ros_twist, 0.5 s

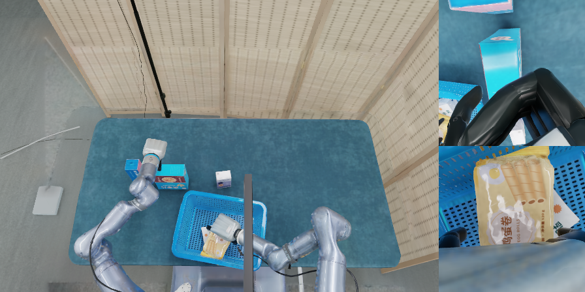R 282 34 80, -21 8 -98, 47 88 -3, 106, tips -12 68 138, -18 161 138, -24 80 86, -35 82 68, -53 81 63. L 542 293 210, -9 -9 -99, 100 -4 -9, 69, tips 4 81 131, 19 140 143, 23 76 89, 35 81 71, 51 82 61. Camera 58 25 1273, 47 3 -88, 4 -100 -1

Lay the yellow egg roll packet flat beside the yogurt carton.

right_twist: {linear: {x: 0.001, y: -0.001, z: 0.000}, angular: {x: -0.01, y: -0.01, z: 0.00}}
right_gripper: {position: 0.062}
right_thumb: {thumb_x: 0.006, thumb_y: 0.037, thumb_z: -0.022}
right_index: {index_x: -0.005, index_y: -0.033, index_z: 0.006}
right_middle: {middle_x: 0.000, middle_y: 0.000, middle_z: 0.000}
right_ring: {ring_x: 0.000, ring_y: 0.000, ring_z: 0.000}
right_little: {little_x: 0.000, little_y: 0.000, little_z: 0.000}
left_twist: {linear: {x: 0.000, y: 0.000, z: 0.000}, angular: {x: 0.00, y: 0.00, z: 0.00}}
left_gripper: {position: 0.076}
left_thumb: {thumb_x: 0.000, thumb_y: 0.000, thumb_z: 0.000}
left_index: {index_x: 0.000, index_y: 0.000, index_z: 0.000}
left_middle: {middle_x: 0.000, middle_y: 0.000, middle_z: 0.000}
left_ring: {ring_x: 0.000, ring_y: 0.000, ring_z: 0.000}
left_little: {little_x: 0.000, little_y: 0.000, little_z: 0.000}
